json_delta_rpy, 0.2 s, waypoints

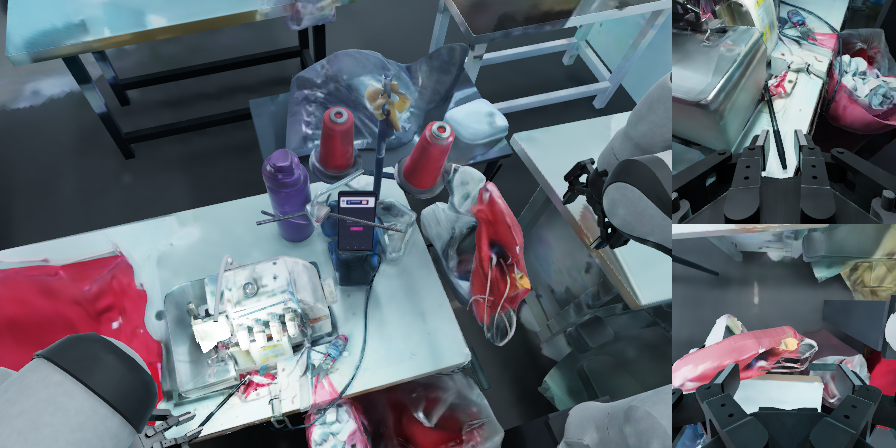R 334 -347 320, 0 -2 -100, -100 -4 0, 85. L 234 419 54, 25 -72 -64, -94 -34 1, 24. Camera 53 176 1048, 47 -13 -87, -27 -96 0

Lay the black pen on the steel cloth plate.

{"left": {"position": {"x": 3.9, "y": -5.6, "z": -17.4}, "rotation": {"roll": 0.7, "pitch": -0.8, "yaw": -0.2}, "grip": 0.29}}
